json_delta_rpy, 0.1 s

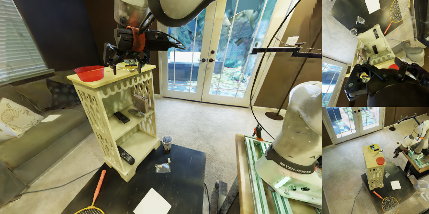R 612 126 785, 43 -17 -89, 55 83 10, 85. Camera 295 474 902, 39 -76 -52, -90 -44 -4

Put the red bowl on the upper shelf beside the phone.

{"arm": {"position": {"x": 16.0, "y": -3.2, "z": 10.5}, "rotation": {"roll": -0.3, "pitch": -1.9, "yaw": -1.6}}}
